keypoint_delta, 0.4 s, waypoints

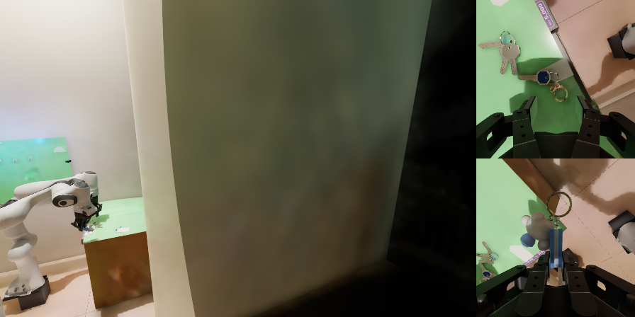R -988 769 1303, -25 95 18, -30 10 -95, 14. L -1092 819 1572, -5 100 -5, -100 -5 3, 49. Camera 1476, 0 24 97, 100 0 0

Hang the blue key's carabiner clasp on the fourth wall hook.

R501501505499506473510502498 L503509491499500521508499519
